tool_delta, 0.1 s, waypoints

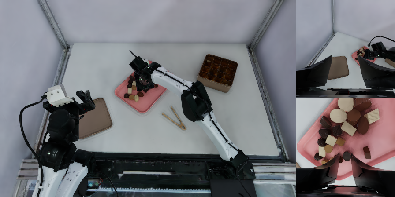R -34 922 609, -13 88 45, 97 3 24, 35. L -283 649 396, -20 7 98, 95 -21 21, 90. Camera 946, -1 86 51, 100 1 0

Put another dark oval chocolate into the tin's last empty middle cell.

R500500500499500500501 L500500500500500500500
